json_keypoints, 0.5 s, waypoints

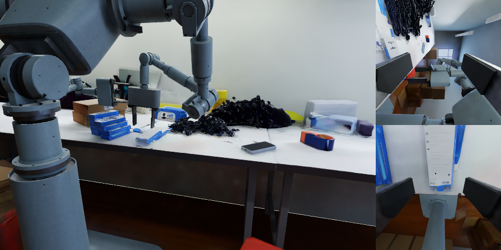R 314 -50 98, 1 7 -100, -1 -100 -7, 87. L 452 110 224, 1 -100 -1, -1 -1 100, 88. Camera -647 -542 382, 93 26 -26, 27 -96 0
{"right": {"points": [313.4, -58.9, 217.4, 314.7, 3.6, 101.7, 313.9, -103.6, 93.8]}, "left": {"points": [450.7, 230.2, 224.8, 451.7, 109.9, 278.1, 452.9, 110.6, 170.2]}}

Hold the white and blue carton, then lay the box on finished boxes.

{"right": {"points": [312.3, -62.8, 192.7, 312.3, 1.2, 77.6, 312.1, -106.5, 68.5]}, "left": {"points": [438.2, 243.8, 226.2, 439.2, 123.5, 279.5, 440.1, 124.2, 171.5]}}
